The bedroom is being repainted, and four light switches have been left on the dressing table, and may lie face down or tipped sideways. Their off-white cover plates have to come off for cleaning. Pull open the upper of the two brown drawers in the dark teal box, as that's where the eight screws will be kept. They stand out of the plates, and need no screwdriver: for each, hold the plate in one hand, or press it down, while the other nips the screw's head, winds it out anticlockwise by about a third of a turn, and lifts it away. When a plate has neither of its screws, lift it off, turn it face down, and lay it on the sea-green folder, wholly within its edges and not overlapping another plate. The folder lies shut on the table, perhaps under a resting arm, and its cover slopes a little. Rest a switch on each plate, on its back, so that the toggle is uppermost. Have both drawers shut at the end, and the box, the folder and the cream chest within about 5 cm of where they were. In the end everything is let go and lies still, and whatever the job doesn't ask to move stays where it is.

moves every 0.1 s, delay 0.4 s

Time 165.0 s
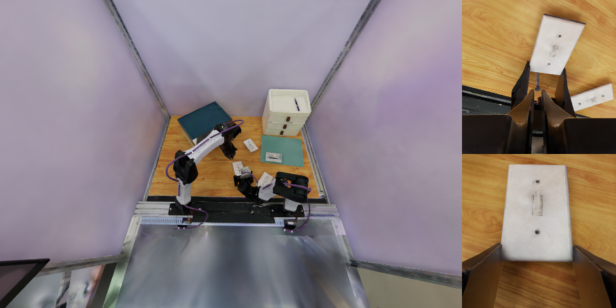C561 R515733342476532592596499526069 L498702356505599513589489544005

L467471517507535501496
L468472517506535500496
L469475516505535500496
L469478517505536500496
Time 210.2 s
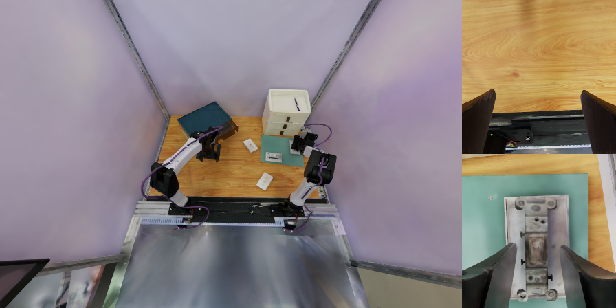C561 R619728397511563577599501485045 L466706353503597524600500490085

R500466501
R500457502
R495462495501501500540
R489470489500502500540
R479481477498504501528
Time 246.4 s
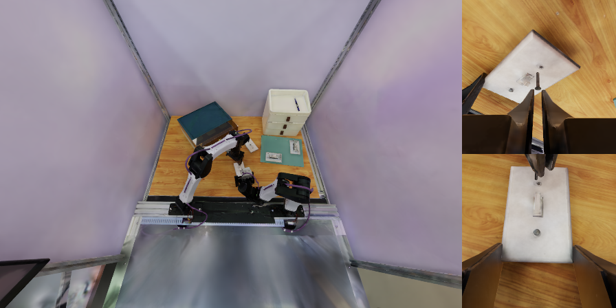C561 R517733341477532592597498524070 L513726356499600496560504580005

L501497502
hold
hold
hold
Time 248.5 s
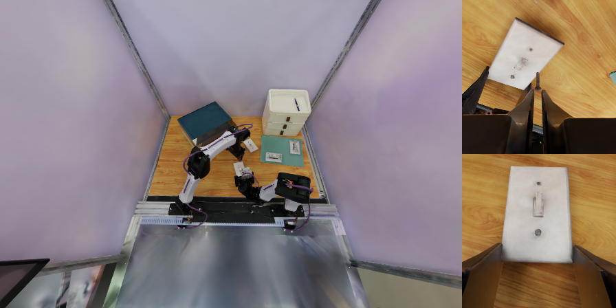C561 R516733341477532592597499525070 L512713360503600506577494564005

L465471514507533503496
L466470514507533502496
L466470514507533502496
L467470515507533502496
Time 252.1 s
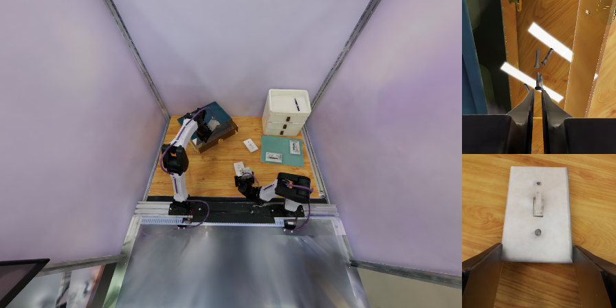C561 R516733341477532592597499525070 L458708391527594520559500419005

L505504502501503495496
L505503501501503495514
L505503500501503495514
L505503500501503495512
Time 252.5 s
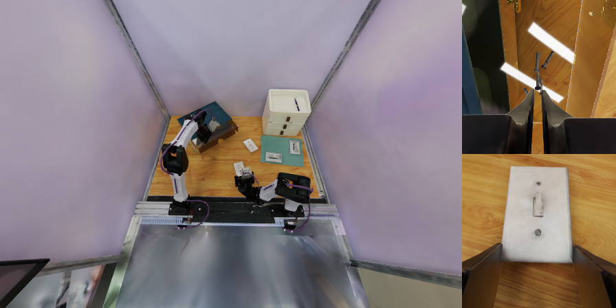C561 R516733341477532592597499525070 L458710391527594520559501419005

L505503500500503495500
L505502500500502496500
L504500501501501497500
L503500500
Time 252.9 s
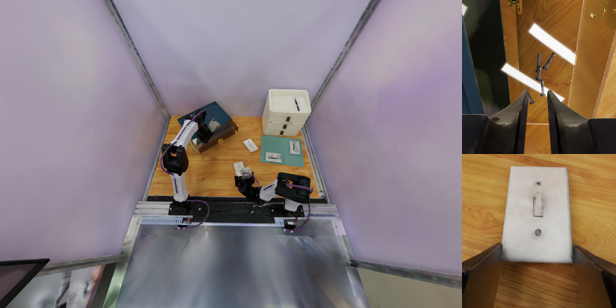C561 R516733341477532592597499525070 L458710391528594521558501419018

hold
hold
hold
hold
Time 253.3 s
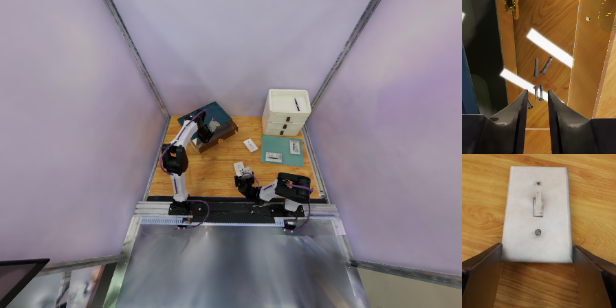C561 R516733341477532592597499525070 L459711391532593521557499418018

hold
hold
L499492500
L499484500
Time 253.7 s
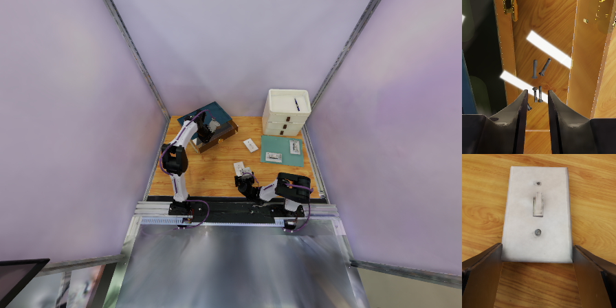C561 R516733341477532592597499525070 L459710391532592521557499418018

L499468500499500501500
L500454500
L499450498497501503500
L498460493492502505500
L499475488493502506500
L500485484496501506500
L505487476498501506500
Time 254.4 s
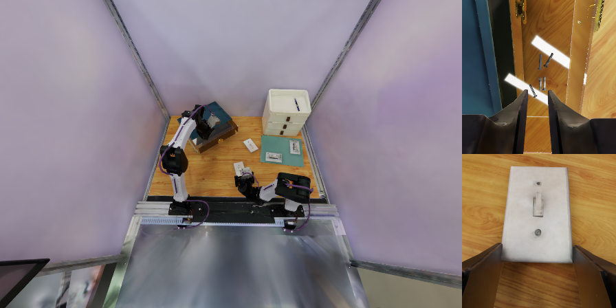C561 R516733341477532592597499525070 L460697394533590527557503418018

L514477477504501505500
L524479473502501505500
L529488470497500506500
L529501471493498507500
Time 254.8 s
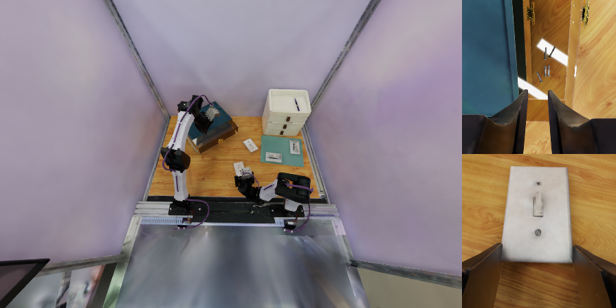C561 R516733341477532592597499525070 L460685394533590528556505417018

L527515473490497509500
L526525474489496510500
L523529476489496510500
L523536476488496511500
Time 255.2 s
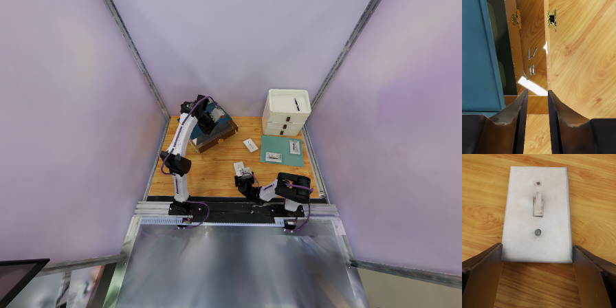C561 R516733341477532592597499525070 L470677385533590529550509414018

L522536477489496511500
L522539477489496512500
L523541478487496514500
L519538484489496513500
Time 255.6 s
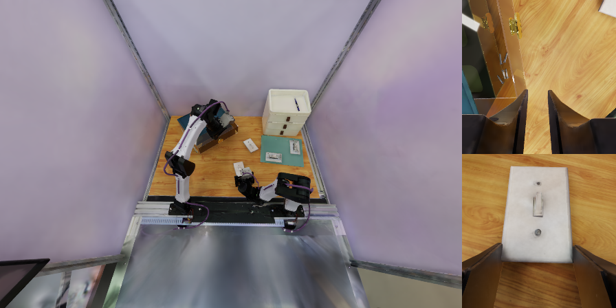C561 R516733341477532592597499525070 L479680377529593523549506413018

L519541484490497513500
L518540482493497512500
L519540478495497511500
L524543478496498510500
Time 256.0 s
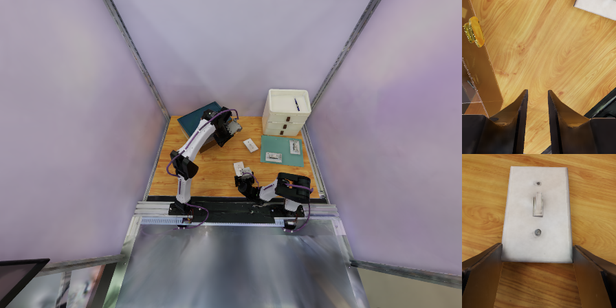C561 R516733341477532592597499525070 L488689368521597512547500412018

L525541481498498509500
L526539484499498508500
L526541484499497509500
L526544482498497510500
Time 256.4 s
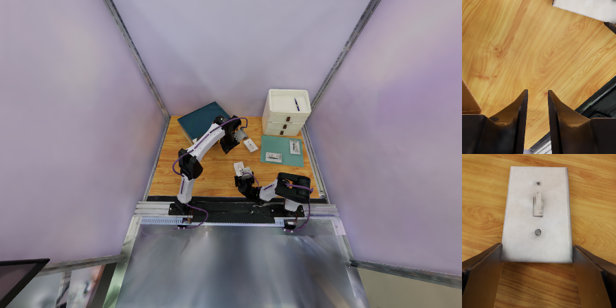C561 R516733341477532592597499525070 L494699360513599504546497411018

L525548481497498510500
L523548481497498511500
L520545483498498510500
L517540486499497509500
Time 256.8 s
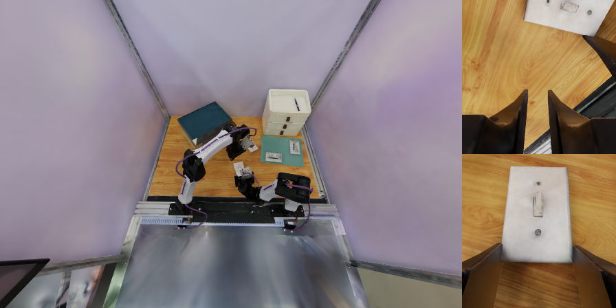C561 R516733341477532592597499525070 L502705354511599503545497411018

L513536488499497509500
L509530492499497508500
L506528494499498508500
L504526496500498508500
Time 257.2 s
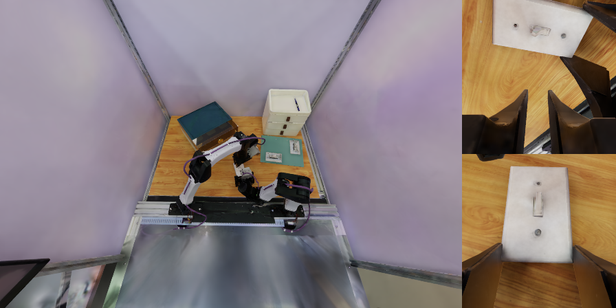C561 R516733341477532592597499525070 L511716347506600499543496410018

L504523496501498507500
L505521495501498506500
L506521494500499506500
L505522491499499507500
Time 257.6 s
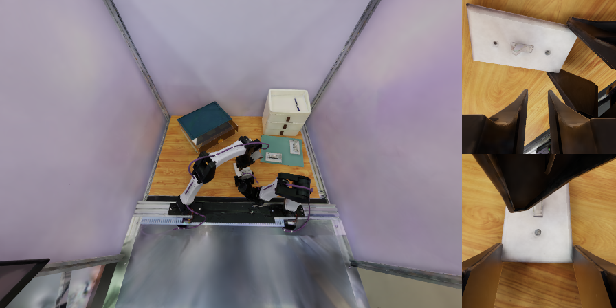C561 R516733341477532592597499525070 L514721345503600498544497410018

L505524489498499507500
L504520490498499506500
L502516494499499506500
L499514498499498505500
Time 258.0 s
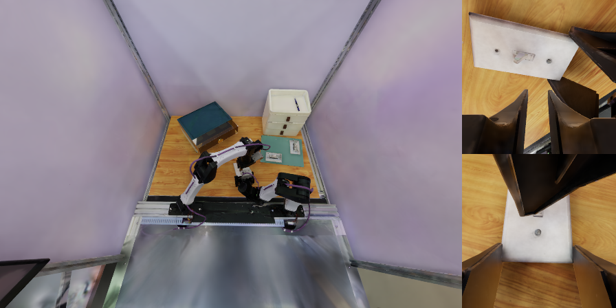C561 R516733341477532592597499525070 L515723345503600500545498411018

L499514499499498505500
L498514499499498505500
L498514499499499505500
L498512500500499505500
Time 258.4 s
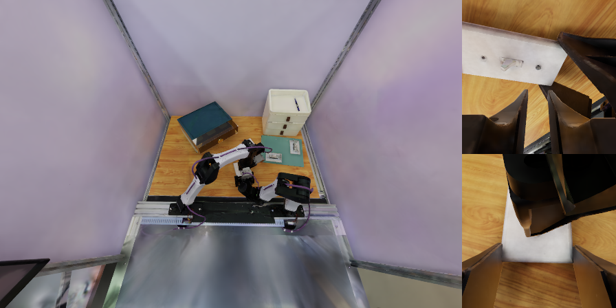C561 R516733341477532592597499525070 L517725342502600499544498410018

L499507500500499503500
hold
L500496501
L499496501
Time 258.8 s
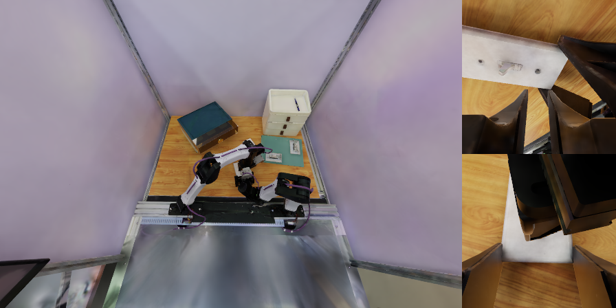C561 R516733341477532592597499525070 L516727342500600497545498411018

L498498500
L498499500
L498499499
L498499499
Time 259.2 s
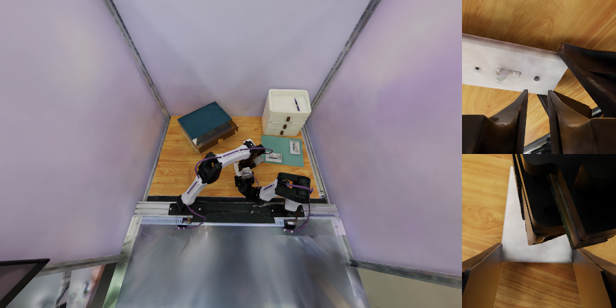C561 R516733341477532592597499525070 L517728342499600498546498411018

hold
hold
hold
L499504500
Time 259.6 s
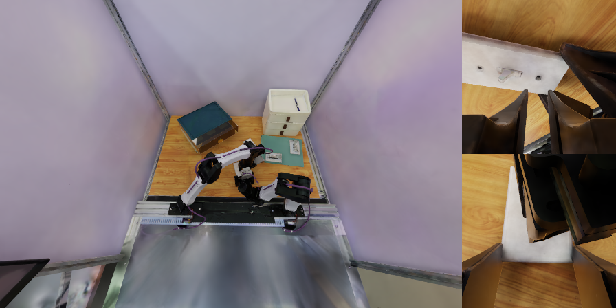C561 R516733341477532592597499525070 L517728343499600498546499411018

L498508499
L498509499
L498510500
L501508502
L502507503
L501506502
L502504502
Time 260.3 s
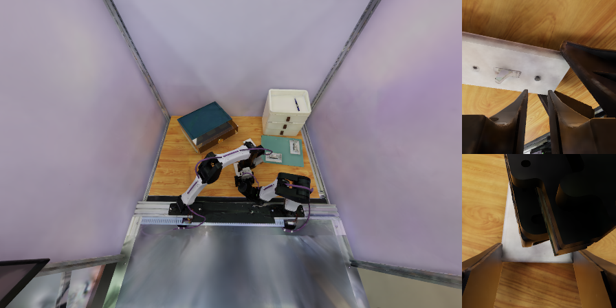C561 R516733341477532592597499525070 L515730342496600496546499411018

L502503502
L502502502
L501503502
L501503502
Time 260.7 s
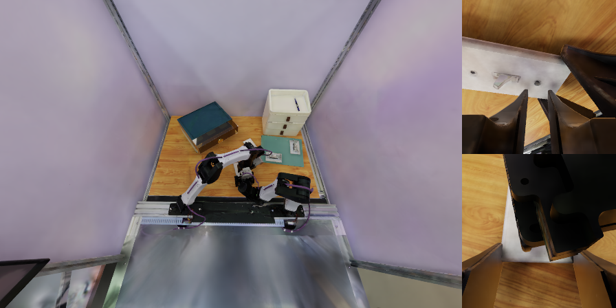C561 R516733341477532592597499525070 L515731342497600497546499411018

L501503502
L501503502
L501505502
L501505502
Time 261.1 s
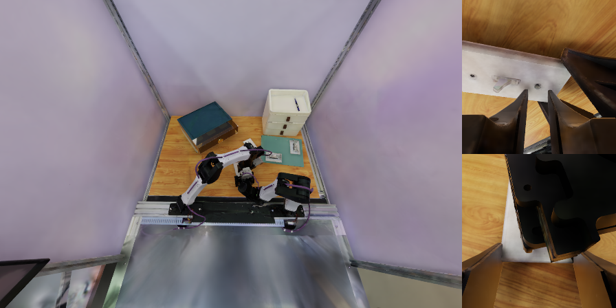C561 R516733341477532592597499525070 L515732342497600497546499411018

L501505502
L501505502
L501505502
L501505501
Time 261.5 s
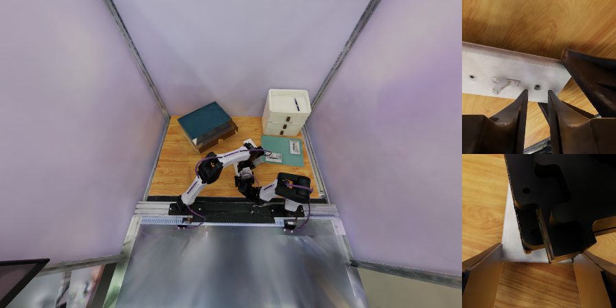C561 R516733341477532592597499525070 L515732342497600497546499411018

L501505501
L501505501
L501505501
L501505501
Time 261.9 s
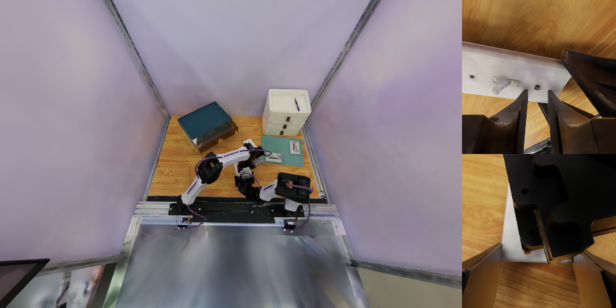C561 R516733341477532592597499525070 L515732342498600497546499411018

L501505501
L501505501
L502505501
L502505500
L501503502
L501501504
L501501504
L502501503
L502501503
L502501503
L502501503
L502501503
L502501503
L502501503
L501502502
L499503500
L498505500
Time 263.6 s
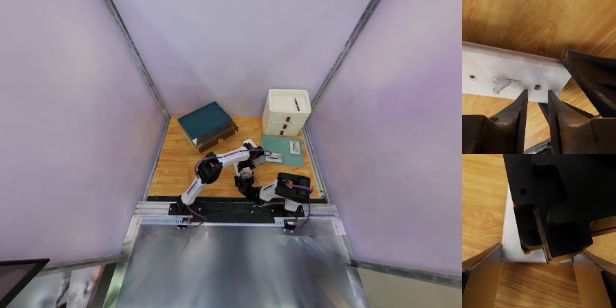C561 R516733341477532592597499525070 L516732342498600498545499411018

L498506500
L498506500
L498506500
L498506500
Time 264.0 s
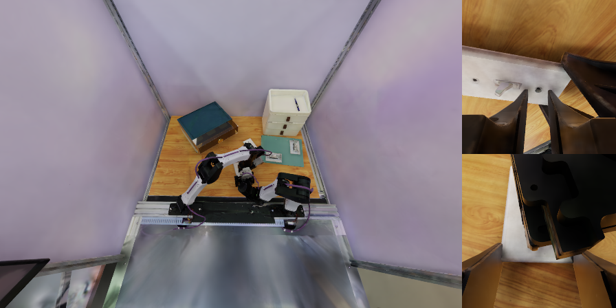C561 R516733341477532592597499525070 L516732342499600498545499411018

L498506500
L498506500
L498506500
L498506500
L498506500
L498506500
L498506499
L498506500
L498506500
L498506500
L498506500500500501482
L498506500500500501482
L498506500500500501489
L498506500
L498506500
L498506500
L498506501500492501496
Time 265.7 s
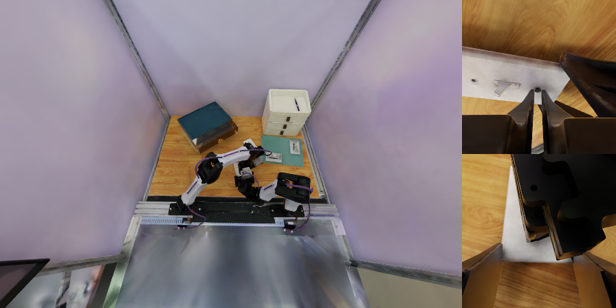C561 R516733341477532592597499525070 L517732342499600497545498411005

L497505501500483502496
L497505502500476501496
L497504502500470502496
L497504502501468502496
L497504502501467502496
L497503502501467502496
L496503502501466502496
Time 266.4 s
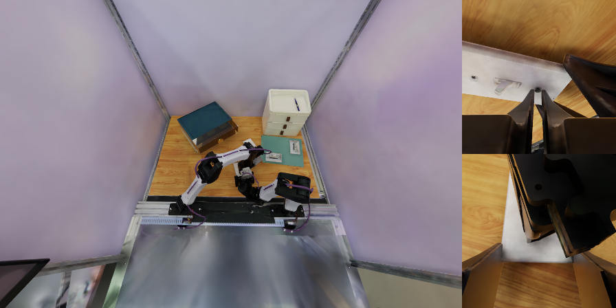C561 R516733341477532592597499525070 L516732342500600497557498418005

L496503502501466502496
L496503502501466502496
L496503502502466502496
L495503502502466503496
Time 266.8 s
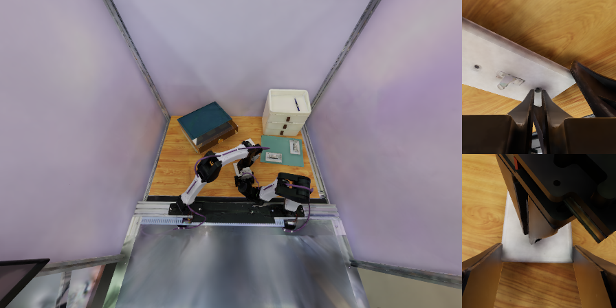C561 R516733341477532592597499525070 L516732343500600496575498434005

L495503502502466503496
L495503502502466503496
L495502502502466503496
L494503502502466503496
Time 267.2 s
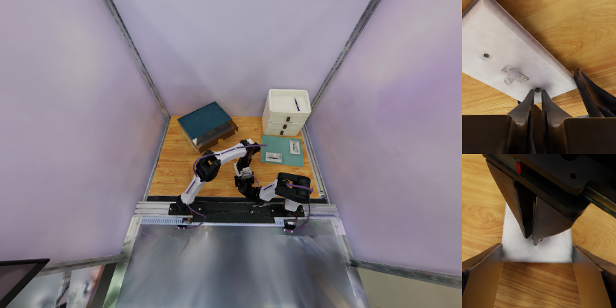C561 R516733341477532592597499525070 L516732343501600496592498462005

L494502502502466503496
L494502502502466503496
L494502502501466504496
L494502502501466504496
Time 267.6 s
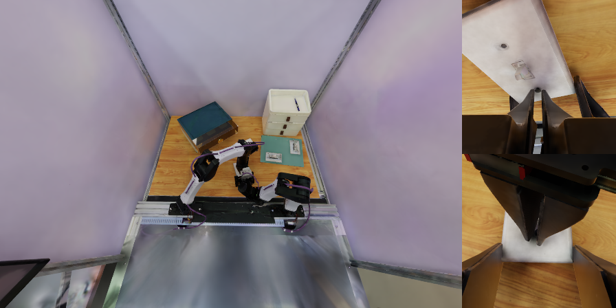C561 R516733341477532592597499525070 L516732343501600496599498486005

L493502501501466504496
L493503501502465504496
L493503501502465504496
L493503501501465504496
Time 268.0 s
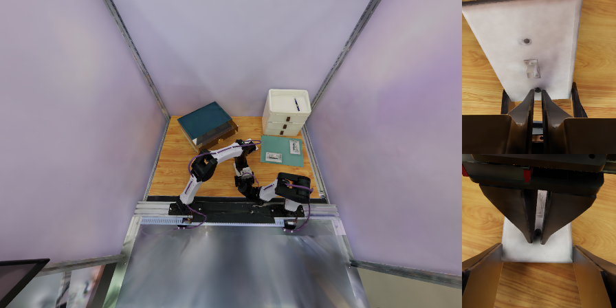C561 R516733341477532592597498525070 L516732343502600496598499517005

L493504500501465505496
L493504500501464505496
L493504500501464505496
L493505500501464505496
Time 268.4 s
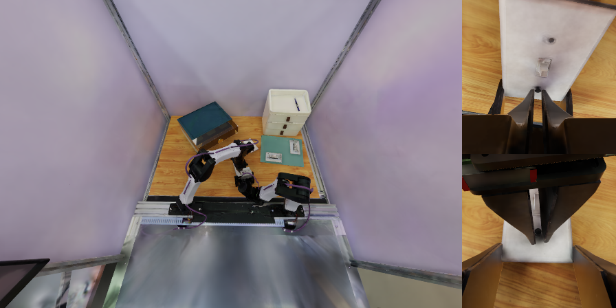C561 R516733341477532592597498525070 L516732343503600496591499541005

L493505500501465505496
L493505499501465505496
L493503499501474504496
L493501499501482504496
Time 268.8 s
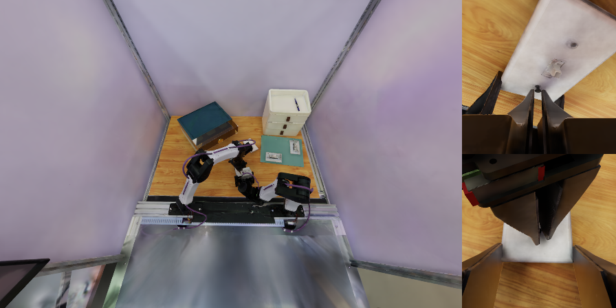C561 R516733341477532592597499525070 L516732343503600497573500568005

L493497499502489505496
L493494499502493505496
L493489500502494505496
L493484500502496504496
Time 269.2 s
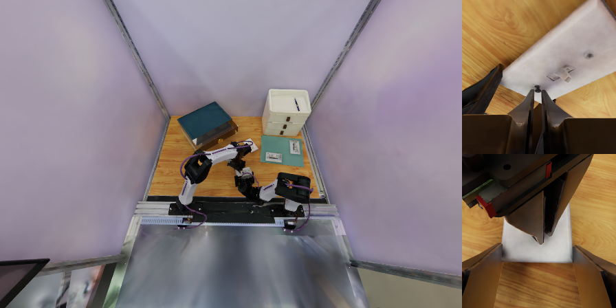C561 R516733341477532592597499525070 L516732343504600497555501584005

L493477500502496504496
L494470500503497504496
L495470500503497504496
L495474500503498503496
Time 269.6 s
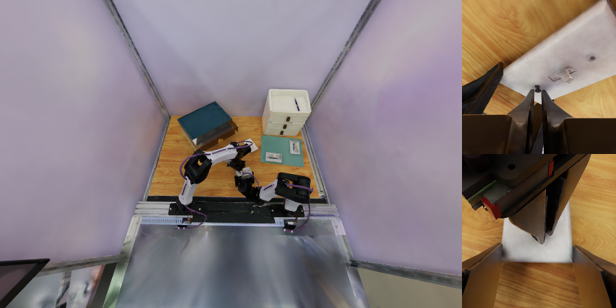C561 R516733341477532592597499525070 L516732343503600496551502586005

R501502500 L495479500503498502496
R501502500 L496481500503498502496
R501502500 L496481500503498502496
R501502500 L496481500503498502496
